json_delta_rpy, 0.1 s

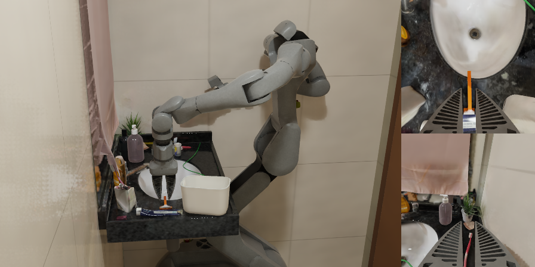R 390 -278 213, 93 -3 -37, 1 -100 9, 24. L 514 277 35, 0 -17 -98, -100 2 0, 26. Camera 534 1786 836, -10 -93 -34, -99 10 0

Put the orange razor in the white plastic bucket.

{"right": {"grip": 0.22}, "left": {"position": {"x": -0.2, "y": -0.6, "z": -2.9}, "grip": 0.23}}
